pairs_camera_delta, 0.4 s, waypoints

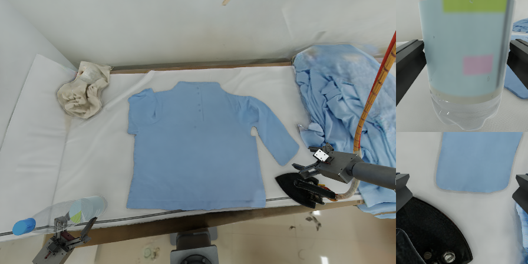R 425 103 643, -7 -1 100, 71 -70 4, 83. L -417 296 581, 53 -82 23, 85 51 -13, 71. Camera 760, 5 -29 -95

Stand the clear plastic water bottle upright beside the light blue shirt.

R: position x=+0 y=+0 z=+0 | L: position x=+1 y=+14 z=+18 rotation rx=+0.5 ry=+0.3 rz=+0.2 grip=-41
